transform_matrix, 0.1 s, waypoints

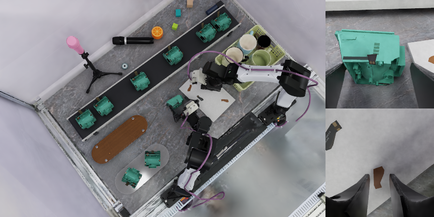R 289 -117 29, 24 28 -93, 74 -67 -1, 26. L 316 62 48, 99 -4 -15, -5 -100 -1, 82. Camera 138 300 1402, 15 -12 -98, -62 -78 0
right matrix: 0.622 0.745 0.243 0.289 0.691 -0.668 0.278 -0.117 0.369 -0.005 -0.929 0.029; gripper: 0.026
left matrix: 0.145 -0.046 0.988 0.316 -0.013 -0.999 -0.044 0.062 0.989 -0.007 -0.146 0.048; gripper: 0.082

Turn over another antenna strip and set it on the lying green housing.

right matrix: 0.627 0.740 0.242 0.288 0.688 -0.672 0.274 -0.117 0.365 -0.006 -0.931 0.024
left matrix: 0.147 -0.043 0.988 0.316 -0.021 -0.999 -0.040 0.062 0.989 -0.015 -0.148 0.048; gripper: 0.083
